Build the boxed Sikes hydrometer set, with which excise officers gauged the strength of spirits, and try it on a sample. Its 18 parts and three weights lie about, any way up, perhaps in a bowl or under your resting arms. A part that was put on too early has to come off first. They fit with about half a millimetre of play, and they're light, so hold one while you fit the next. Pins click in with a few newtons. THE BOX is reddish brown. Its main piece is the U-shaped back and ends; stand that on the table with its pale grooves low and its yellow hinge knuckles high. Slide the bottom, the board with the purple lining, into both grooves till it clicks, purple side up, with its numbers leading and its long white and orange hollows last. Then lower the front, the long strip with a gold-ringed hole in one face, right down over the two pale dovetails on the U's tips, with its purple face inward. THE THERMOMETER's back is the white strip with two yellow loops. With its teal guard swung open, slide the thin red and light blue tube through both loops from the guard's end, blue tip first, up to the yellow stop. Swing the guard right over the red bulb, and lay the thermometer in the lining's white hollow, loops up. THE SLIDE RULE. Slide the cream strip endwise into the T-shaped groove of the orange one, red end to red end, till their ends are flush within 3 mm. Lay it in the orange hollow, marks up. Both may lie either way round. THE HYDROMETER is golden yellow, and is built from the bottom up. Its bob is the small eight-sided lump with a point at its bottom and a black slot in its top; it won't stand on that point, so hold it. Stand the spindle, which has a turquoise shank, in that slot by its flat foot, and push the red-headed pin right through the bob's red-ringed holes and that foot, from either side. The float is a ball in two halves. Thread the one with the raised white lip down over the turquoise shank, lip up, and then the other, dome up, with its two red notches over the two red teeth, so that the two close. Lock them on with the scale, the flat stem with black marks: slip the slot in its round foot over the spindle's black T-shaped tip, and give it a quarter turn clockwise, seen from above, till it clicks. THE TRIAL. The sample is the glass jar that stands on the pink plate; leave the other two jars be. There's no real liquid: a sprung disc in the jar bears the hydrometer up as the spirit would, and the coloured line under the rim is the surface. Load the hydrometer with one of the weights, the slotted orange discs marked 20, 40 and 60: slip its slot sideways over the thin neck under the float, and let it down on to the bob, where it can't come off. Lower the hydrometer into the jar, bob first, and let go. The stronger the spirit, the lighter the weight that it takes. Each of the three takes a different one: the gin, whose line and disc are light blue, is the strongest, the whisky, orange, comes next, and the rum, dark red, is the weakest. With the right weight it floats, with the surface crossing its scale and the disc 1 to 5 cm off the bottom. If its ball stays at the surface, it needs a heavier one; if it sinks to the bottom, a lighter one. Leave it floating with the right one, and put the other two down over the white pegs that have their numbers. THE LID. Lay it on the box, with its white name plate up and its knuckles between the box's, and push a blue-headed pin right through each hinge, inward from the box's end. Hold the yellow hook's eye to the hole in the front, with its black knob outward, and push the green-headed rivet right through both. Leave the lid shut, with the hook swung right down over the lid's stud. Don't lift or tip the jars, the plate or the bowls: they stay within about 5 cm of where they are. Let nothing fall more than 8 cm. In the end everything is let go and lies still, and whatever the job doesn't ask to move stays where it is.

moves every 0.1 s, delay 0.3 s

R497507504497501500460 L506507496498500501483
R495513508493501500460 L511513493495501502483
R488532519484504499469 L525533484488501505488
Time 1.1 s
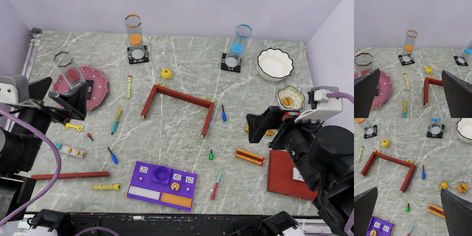C566 R558630312486535593598520508089 L443621328522493597595480477089

R483547528476506498500 L535552477482501507500
R480559536470509498500 L541568469476500510500
R480560540468511499500 L538576466474497513500
R480556541469513500500 L533577466473493514500
R479552540469514500500 L531579468473491514500
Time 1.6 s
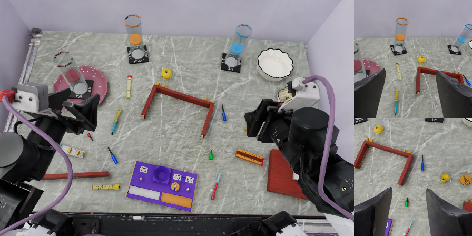C566 R554646320490557582599516501048 L457631320531506595594481470073

R478550540470514501500 L531582469472490515500
R478553539468514501500 L531580469473490514500
R481553534469513500500 L533574467474491513500
R482549528470512500500 L536565466476492510500
R487535517476510500500 L539554468479493507500
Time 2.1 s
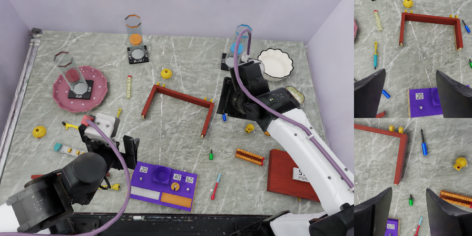C566 R545673339501587548598508482048 L476661305530544585595492471073

R491522509481508500500 L540551468480494505500
R497508500487507500500 L532538474484494503500
R499499499491506500500 L527528479486496501500
R502496496494504499500 L517515486491496499500
R502495496496503499500 L512507490494497499500
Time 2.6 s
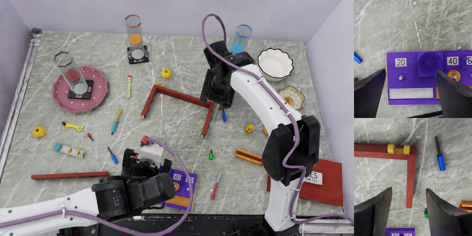C566 R539692350505598520596501471048 L491687292516571569597502475073

R503495496497503499500 L507502493496498499500
R503495497498503499500 L505499495
R502494499 L502498497
R502495499 L502497497
R502495500 L501496498
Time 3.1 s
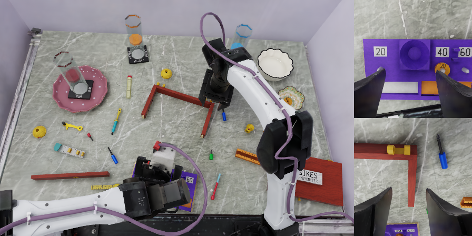C566 R539692349505599516595500470048 L495693288514576563598500478073

R503497499 L501496498
R502499499 L501497498
hold
hold
hold
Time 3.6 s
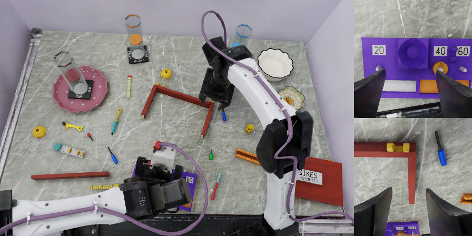C566 R539691349506599515595499468048 L496691288514577563598499479073

hold
hold
hold
R501507502501500500494 L502505503501500500494
R502514502501500500494 L503511505501500499494
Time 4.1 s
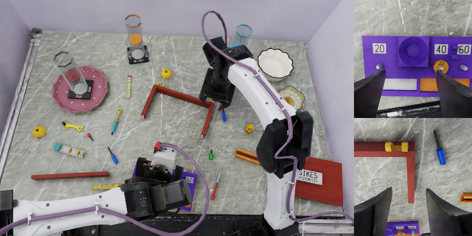C566 R539691348506599515594499467048 L495692287513577562598501478073

R502521503501500499495 L504517506501501499495
R503525502 L504520507
R502520503 L500518505
R502518504 L499518505
R502517504 L499516505
R503517503 L498516505
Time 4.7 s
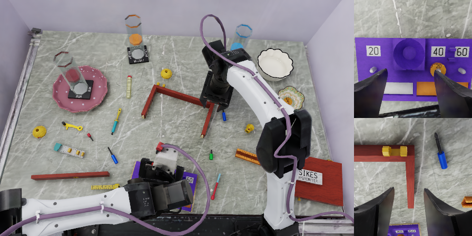C566 R540695348506599514594499467041 L497696288514577562598499478068

R504518502 L496516505
R504517502 L495516505
R503515502 L495514505
R503514502 L495514505
R503513501 L495513505
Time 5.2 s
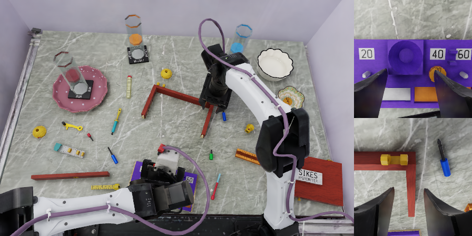C566 R540699349506599515594499467041 L498699288515576563597499478068

R503512500 L495511504
R503510500 L494509504
R504508500 L494508504
R504507500 L494507503
R504507499 L494507503
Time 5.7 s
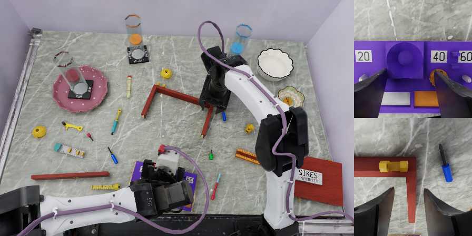C566 R539701349506599515594500467041 L498701288515576563597499478068

R504507499 L494507503
R503506499 L494507503
R502502501 L494507501
R501500501 L493507500
L493506499
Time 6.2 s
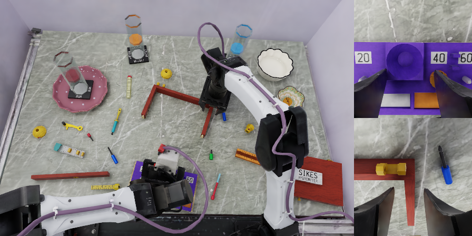C566 R540703349506599515594499467041 L499701289516576563597498478067

L493506499
L493506499
L493506499
L493506499
L493502499
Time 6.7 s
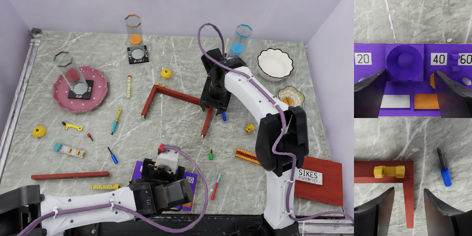C566 R540703349507599516594499467041 L499702289516576563597498478067

L493498499
L493494499
L493491499
L493492499
L494492500
L496492500
L497492500
L497492501
L497492501
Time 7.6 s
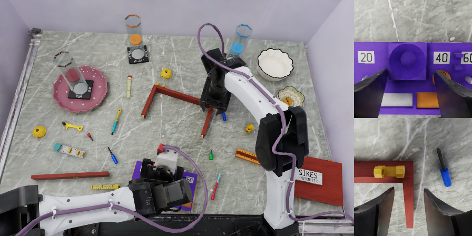C566 R540703349507599516594499467041 L498701289515576563597499478067

L499493501
L501493501
L503495501
L503497501
L502499500
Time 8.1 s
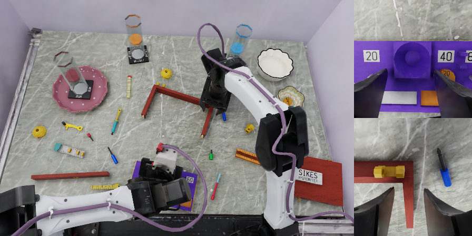C566 R540703349507599516594499467041 L496700289514577562597501477067

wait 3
L502502499
L502505498
L502508498
L502510499
L502511499
L500513499
L499516498
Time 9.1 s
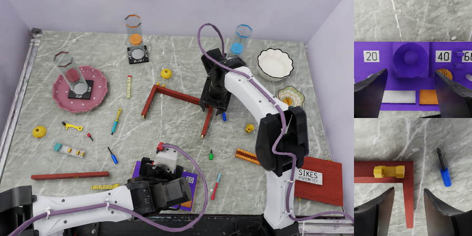C566 R540703349507599515594499467041 L497699289515577563597500477067

L497516498
L496516498
L495515497
L495514497
L495514497
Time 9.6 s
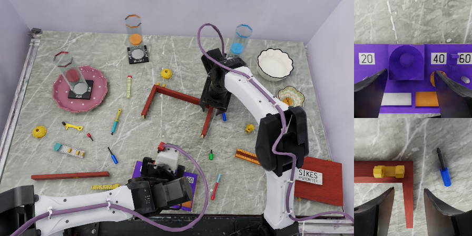C566 R540703349507599515594499467041 L498700290517576563597498477067

L495514497
L495512498
L497507499
L496507498
L495506498
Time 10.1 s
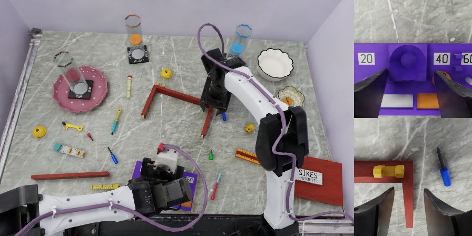C566 R540703349507599515594499467041 L498701290516576563597498477067

L494506498
R499500500500500500460 L494506497499501503470
R499500500500500500460 L494506497499501503470
R500500500500500500473 L494506497498501503477
R500500500500500500489 L496503497498501502486
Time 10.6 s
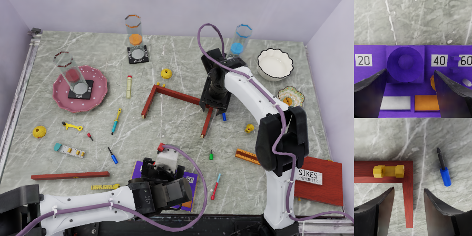C566 R540703349507599515594499467028 L498702290517575564598497478061

R500500500500500500488 L497503497498501502486
R500500500500500500488 L497503497498501502485
L496503497
L497503497
L497503497
L497503497
L498502497
L498502498
L498502498
L498502498
L499502497
R498502500 L499493497
R497503499500499500490 L499483497
R497503499 L498463499
R498503500 L497444500
R499503500 L498447525501502499490
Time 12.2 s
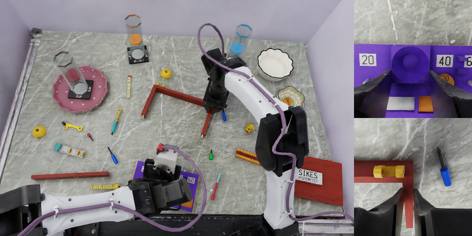C566 R540703349507599515594499467013 L498702290516575564598498478052

R499503501 L503456550504504495490
R499503501 L505479576506506494490
R499503501 L509495588508509494490
R500503500 L521501579509511492490
R499503500 L528500568510512490490
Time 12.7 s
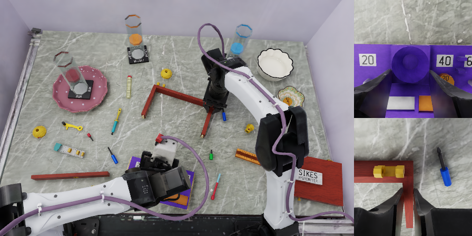C566 R540703349507599515594499467013 L491696297509581558597505478052

R500503501 L531494555511510490490
R500502501 L529493548511507492490
R500502501 L525494541509504493490
R500500500 L500500500500500500490
L500500500
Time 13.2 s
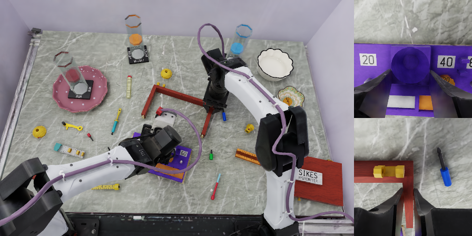C566 R540703349507599515594499467013 L494703316516580557595503470052

L497499494
L496498496
L496498497
L499495497500499500490
L502493496501500500490
L505490499
L509487501502501500490
L509488507
L510488512
L509489515
L509490516
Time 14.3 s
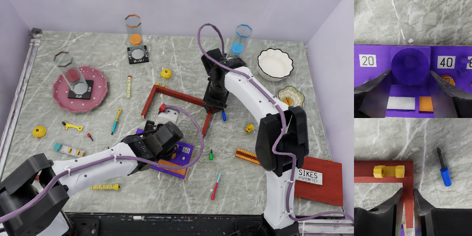C566 R540703349507599515594499467013 L495703318516580557595503469052

L508489517503500500490
L508489518504500500490
L508489519504500499490
L506490520504500499490
L506490521504500499490
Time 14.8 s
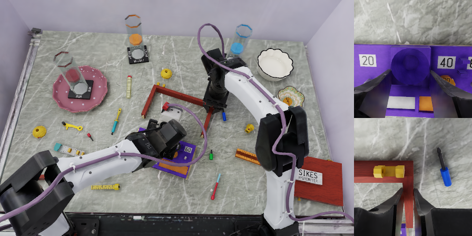C566 R540703349507599515594499467013 L497703319516582556595504468052

L505490520505499499490
L504490518505499499490
L504490516505499499490
L504490516505499499490
L503489516505499499490
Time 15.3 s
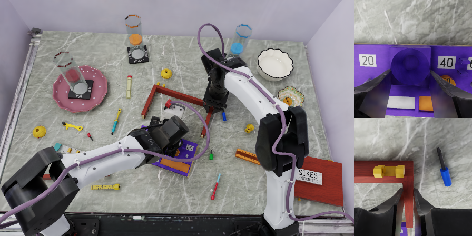C566 R540703349507599515594499467013 L498703320516582555594504467052

L503490516505499499490
L503490516505499499490
L503490516505499499490
L502487513505498499490
L502484511505498499490
L502481508505499499490
L502479505505499499490
L502479505505499499490
L502479505505499499490
L501479507505498498490
L501479508505498498490
L501479508505498498490
L501479507505498498490
L502479508506499498490
L503481508506499498490
L507482511506499497490
L510484511506500495490
L511488509505500495490
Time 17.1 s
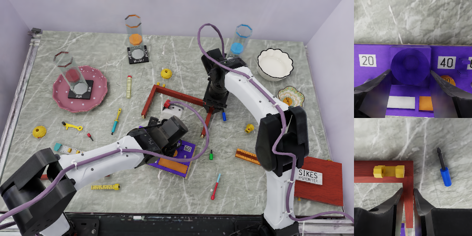C566 R540703349507599515594499467013 L496702319513583555595506468052

L508493506503501496490
L507496504502501497490
L506498503
L504499502
L503500501
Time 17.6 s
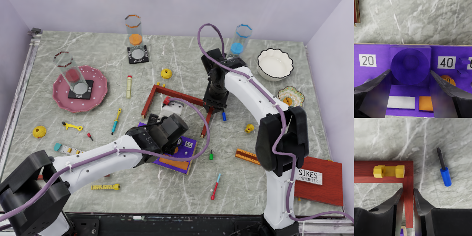C566 R540703349507599515594499467013 L497699321514580558595505469052

L502501500
hold
L501502499
L500502499
L500502499
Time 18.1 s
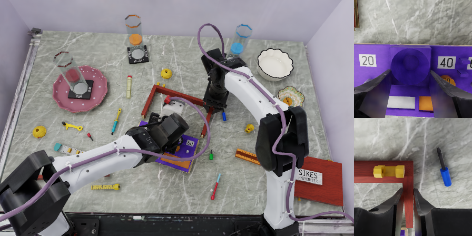C566 R540703349507599515594499467013 L498698322516579559595504469052

L500502499
L500502499
hold
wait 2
L499505500
L499508501498499501490
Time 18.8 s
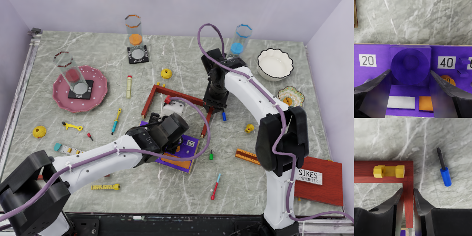C566 R540703349507599515594499467013 L499698322517579559595503468052

L500512502497500502490
L501516503496500502490
L502516505497500503490
L501513507497500502490
L500508508
L500505510
L499505510
L498507508
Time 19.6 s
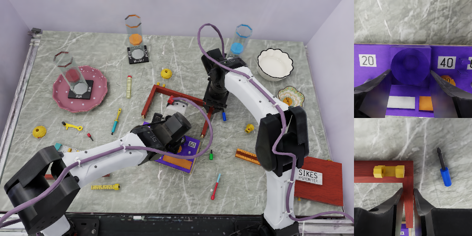C566 R540703349507599515594499467013 L501701323517581556594504467052

L497508506
L497508506
L497507504
L497507503
L495507502
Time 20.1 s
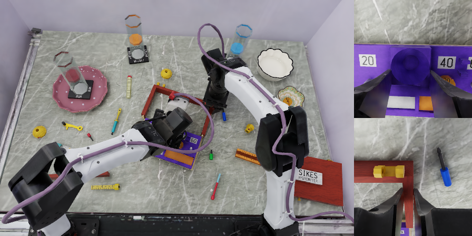C566 R540703349507599515594499467013 L502700326517581557594503467052

L495506502
L495506502
L495506502
L496506502
L496505502
L497502501
L498500501
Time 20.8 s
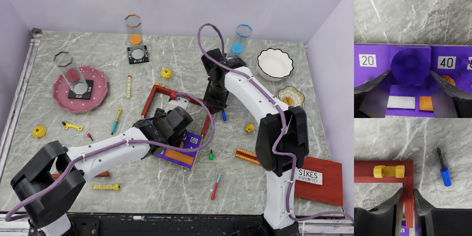C566 R540703349507599515594499467013 L502701326517581555594503466052

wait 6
L498499501501498500490
L497498502
L498498502
L498498502
L499499501
hold
hold
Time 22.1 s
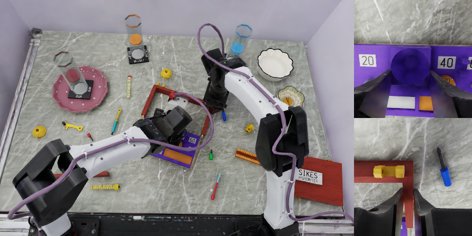C566 R540703349507599515594499467013 L500702327515582556595505468052

L502499499
L503498498
L503498498
L503498498
L502499498
L502499497
L502499497
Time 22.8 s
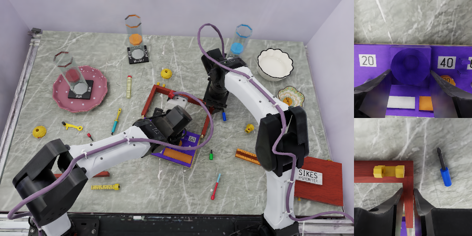C566 R540703349507599515594499467013 L500702327515581556595504469052

L502499497
L502499498
L501499498
hold
L500499502
L500499504
L501499504
L502499502
L502499502
L502500502
L503500504
L503499506
L504500508
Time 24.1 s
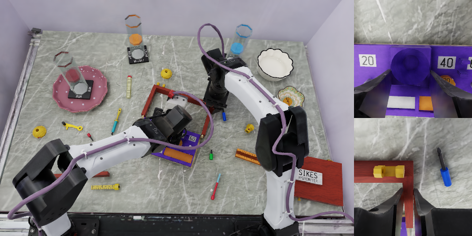C566 R540703349507599515594499467013 L501702327515582556595504469052

L504499510
L504499509
L504499508
L503499507502502499490
L503499507502502499490
L503499507502502499490
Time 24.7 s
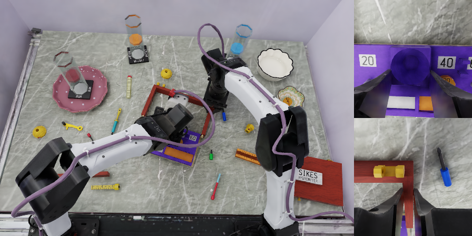C566 R540703349507599515594499467013 L501702328514582555595505470052

L503500507
L503500506
L503499506
L504499505
L504499504
L504499503
L504499503
L504499502
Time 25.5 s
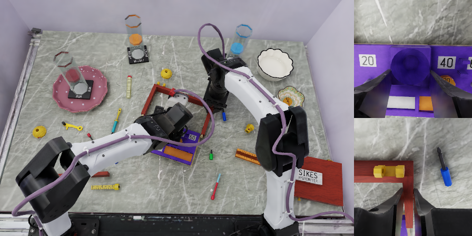C566 R540703349507599515594499466013 L501702329514582556595505469052

L504499501
L503499501
L503499501
L503499501
L503499501
L503499501
L503499501
L503499501
L503499501
L502499501
L502499501
L502499501
L502499501
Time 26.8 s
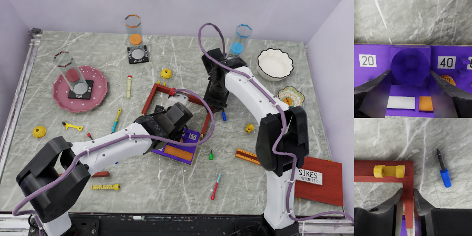C566 R541703350507598516594499466013 L501702330514582556595505469052

hold
L502498501501501499490
L503497502502502498490
L504496502503502497490
L504495502503503496490
L504496501503503497490
R498500498 L502497499502503498490
R498500498 L501497498502503498490
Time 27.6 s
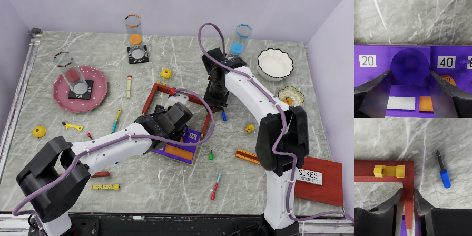C566 R541703350507598517594499466013 L502702330515581557595504468052

R498500498 L501497498502503498490
R498500498 L501497498502503498490
R498500498 L501497498501503498490
R499500498 L501497498501502498490
R499500498 L501497499501502498490
